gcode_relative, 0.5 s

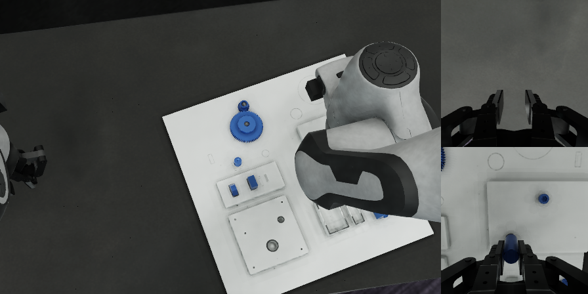R 428 -228 77, 1 -1 -100, 18 -98 1, 15. L 430 290 181, 0 0 -100, 18 -98 0, 26. Camera 157 26 1007, 31 -6 -95, -18 -98 0

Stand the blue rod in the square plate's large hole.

T1 G91 G1 X-43.4 Y45.9 Z7.7 A-1.9 B4.0 C-0.1 S0.0
T2 G91 G1 X0.0 Y0.0 Z0.0 A0.0 B0.0 C0.0 S26.2
